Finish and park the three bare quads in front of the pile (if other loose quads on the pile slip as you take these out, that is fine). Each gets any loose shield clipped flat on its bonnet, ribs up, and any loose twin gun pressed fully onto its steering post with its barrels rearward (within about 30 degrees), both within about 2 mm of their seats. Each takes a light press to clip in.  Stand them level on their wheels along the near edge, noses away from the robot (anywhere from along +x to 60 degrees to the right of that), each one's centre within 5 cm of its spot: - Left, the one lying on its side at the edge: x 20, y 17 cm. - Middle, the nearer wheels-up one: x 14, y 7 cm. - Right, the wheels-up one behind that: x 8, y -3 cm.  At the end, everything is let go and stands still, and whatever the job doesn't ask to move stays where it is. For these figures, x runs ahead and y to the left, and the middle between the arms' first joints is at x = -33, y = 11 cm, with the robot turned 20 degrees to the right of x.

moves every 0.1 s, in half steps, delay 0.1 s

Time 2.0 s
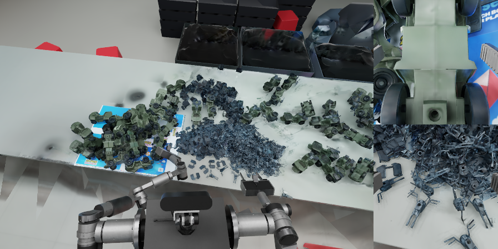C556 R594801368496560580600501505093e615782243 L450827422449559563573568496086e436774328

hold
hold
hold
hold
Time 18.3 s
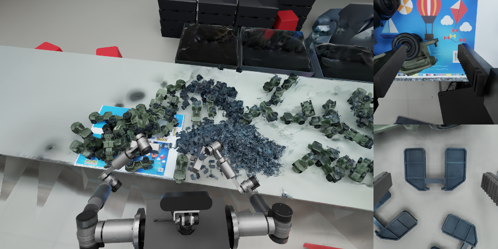C556 R511838393476596511541500591077e577780337 L440803399502598518599501489046e393761346

R498504501
hold
hold
R496510501500498500500
R491520502
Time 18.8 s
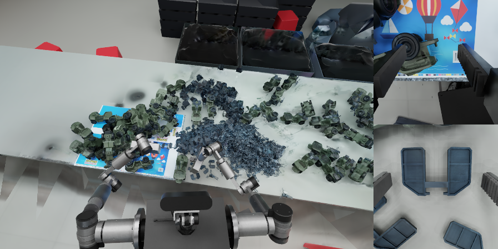C556 R510841394476596510540500591077e577781337 L440803399502598518599501489046e393761346

R491516502
R493512502502498500500
R498506501
hold
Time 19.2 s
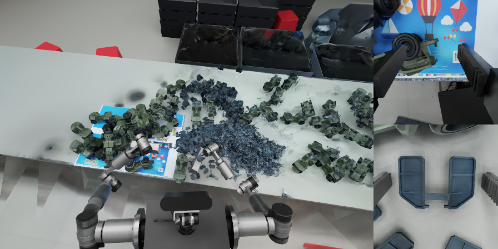C556 R508844394475596511539500592077e576781336 L440803399502598518599501489046e393761346

hold
hold
R500502500
R500504500
R500502500500500500460
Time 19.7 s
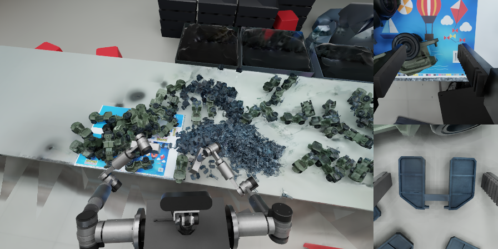C556 R508844394475596511538499592077e576781336 L440803399502598518599501489046e393761346

R500502500500502500460
R499500504500502500460
R504504501500502500460
R502498500500500500460
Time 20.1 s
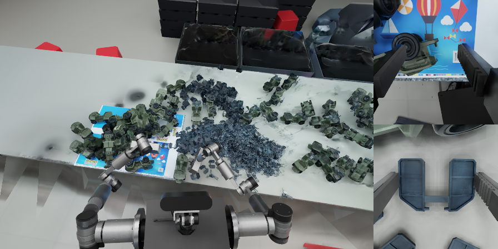C556 R508844394475596511538500592063e576781336 L440803399502598518599501489046e393761346

R502500500500500500460
R500482500
R500464500
R497440495493516504490
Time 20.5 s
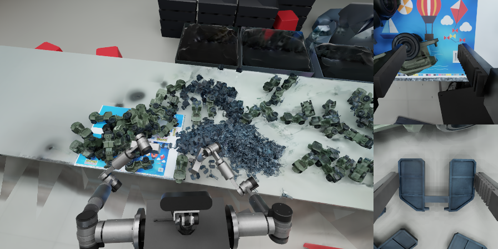C556 R509843393475596510539500592063e576781337 L440803399502598518599501489045e393761346

R494420492485530509490
R488414491480552516490
R483412487475572518490
R469432509484582506490
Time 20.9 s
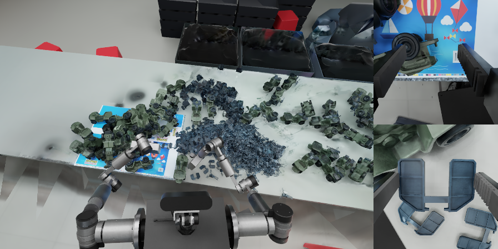C556 R507826391470595507565515574063e573777339 L440803399502598518599501489045e393761346

R457454532496588493490
R450470545504584483490
R452484552508580475490
R456490545508564477490e398414503
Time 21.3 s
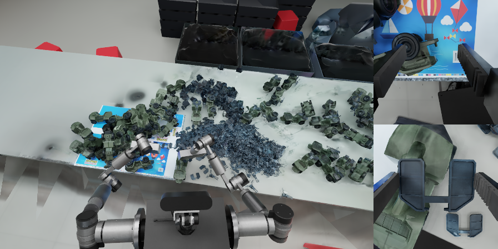C556 R497817400489597522599509509063e556767340 L440803399502598518599501489045e393761346

R464492536507550481490e413406503
R475510518504526491490
R489526510503508497490
R498520501
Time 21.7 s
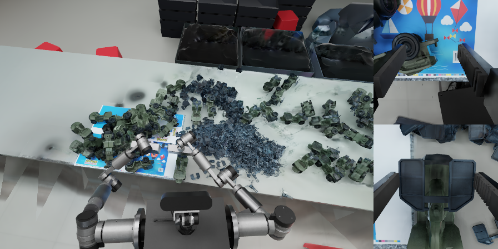C556 R492818405503596526599501487063e543755340 L440803399502598518599501489045e393761346

R498506500
R500500500
hold
hold
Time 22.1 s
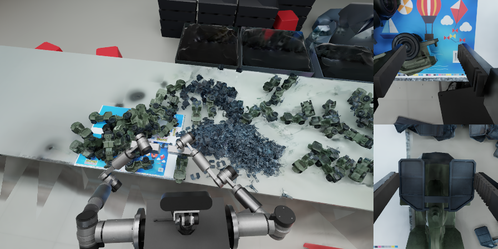C556 R493820405504597526599500486063e542754340 L440803399502598518599501489045e393761346

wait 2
R497510505502500500490
R496520509504498499490
R499520506
R500520502
R500518500
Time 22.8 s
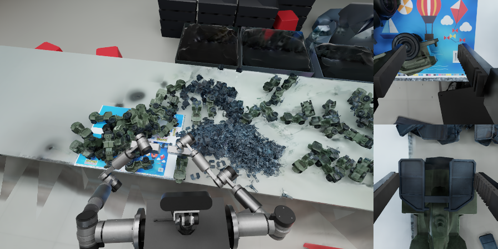C556 R492823407503596528599501487063e542755340 L440803399502598518599501489045e393761346

R500516500
R500510500
hold
hold
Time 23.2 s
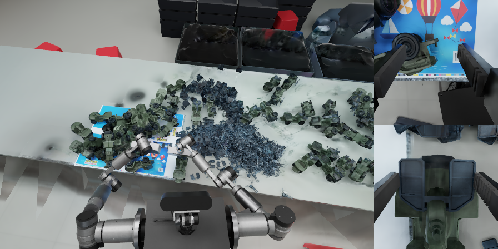C556 R492826407503596528599501487063e542755340 L440803399502598518599501489045e393761346

hold
hold
R502502500
R500504500
hold
